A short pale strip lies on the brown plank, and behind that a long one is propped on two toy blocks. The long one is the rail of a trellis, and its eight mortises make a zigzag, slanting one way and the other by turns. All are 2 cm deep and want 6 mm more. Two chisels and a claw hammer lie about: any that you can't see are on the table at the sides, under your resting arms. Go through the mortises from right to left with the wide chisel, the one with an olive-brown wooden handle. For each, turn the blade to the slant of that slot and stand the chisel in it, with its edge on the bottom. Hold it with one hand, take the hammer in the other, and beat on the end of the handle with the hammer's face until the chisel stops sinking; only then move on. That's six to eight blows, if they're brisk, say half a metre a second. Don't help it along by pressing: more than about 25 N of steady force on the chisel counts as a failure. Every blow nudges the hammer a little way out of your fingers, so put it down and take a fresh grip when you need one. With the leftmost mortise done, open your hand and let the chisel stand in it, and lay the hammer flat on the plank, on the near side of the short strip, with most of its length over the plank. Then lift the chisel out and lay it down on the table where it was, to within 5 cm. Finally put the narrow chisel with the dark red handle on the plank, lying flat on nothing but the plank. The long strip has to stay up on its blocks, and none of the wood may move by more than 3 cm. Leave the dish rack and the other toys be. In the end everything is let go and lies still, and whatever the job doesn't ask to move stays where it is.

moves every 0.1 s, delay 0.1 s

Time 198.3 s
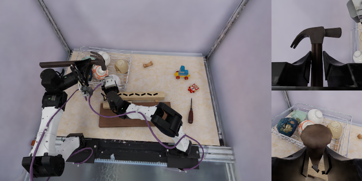C563 R454694369469504595595495531030 L443642363582501557501600498027

hold
hold
R501500501 L498497499
R501500502499500501490 L496495499500498500490
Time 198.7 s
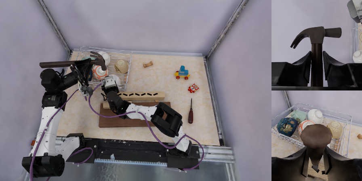C563 R454694369469504595595495531030 L443642363582500557501600498027

R502500503498500501490 L491490499501496500490
R503501505496500502490 L487485499501494500490
R503501507495500502490 L482483499500492500490
R504501510494500503490 L479482499500490500490
R505501511495501502490 L480484498499491500490
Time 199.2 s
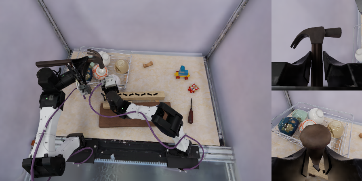C563 R453694368468506594595498532030 L439636364579500561501600499027

R505501511495501502490 L482487498499492500490
R505500509497501501490 L486492495499494500490
R504500508 L490496494499496500490
R504500507498502501515 L494499492
